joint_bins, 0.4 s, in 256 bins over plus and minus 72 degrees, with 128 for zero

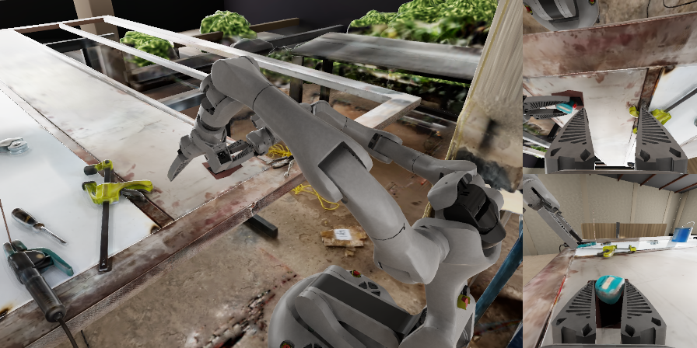R joints 9 -24 -52 -77 59 -44 34, 668 180 26, 31 90 -30, 95 -32 0, 65. L joints -94 31 158 -61 43 -74 8, 603 355 102, 57 -5 -82, 8 100 0, 118. Camera -136 821 641, 58 -60 -55, -72 -70 0

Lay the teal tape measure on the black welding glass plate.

128 128 128 128 127 128 129 213 128 128 128 128 128 128 128 255
